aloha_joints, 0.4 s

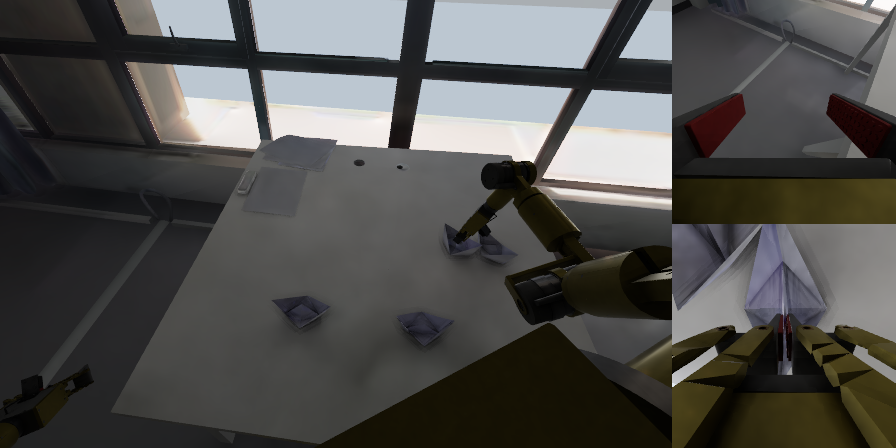R joints -67 67 -84 67 23 -77 -37, 534 -695 50, 28 0 -96, -38 92 -11, 3. L joints -78 -89 105 -106 18 49 -21, 554 433 67, 73 2 -68, 1 -100 -1, 83. Torso joints 295. Base. Head -24 46. Camera 56 -27 845, 64 -29 -71, -41 -91 0
[-1.360, -1.550, 1.838, -1.849, 0.313, 0.859, -0.366, 1.00, -1.177, 1.170, -1.473, 1.167, 0.393, -1.341, -0.648, 0.03, 0.295, 0.000, 0.000, 0.000, -0.420, 0.798]

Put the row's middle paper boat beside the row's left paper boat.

[-1.360, -1.550, 1.838, -1.849, 0.313, 0.859, -0.366, 1.00, -1.177, 1.170, -1.472, 1.177, 0.393, -1.351, -0.648, 0.07, 0.295, 0.000, 0.000, -0.001, -0.419, 0.797]
